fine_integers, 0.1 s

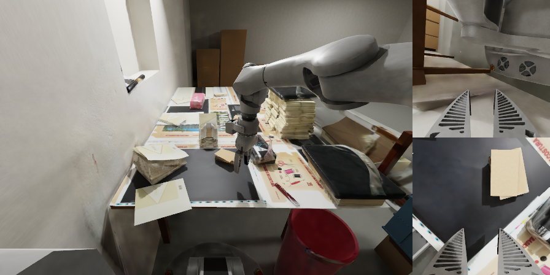R 346 -129 76, 0 1 -100, 73 -69 -1, 69. L -144 245 -164, 76 8 -65, -62 -20 -75, 53. Base. Camera -235 26 576, 86 1 -51, 0 -100 -1
34571,-12933,7638,-28793,-12404,-9,6869,-14429,24490,-16363,-19059,14924,-8057,5253,0,0,0

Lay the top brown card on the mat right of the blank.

34569,-12930,7640,-28801,-12373,18,6787,-14438,24502,-16374,-19069,14915,-8056,5393,890,426,0
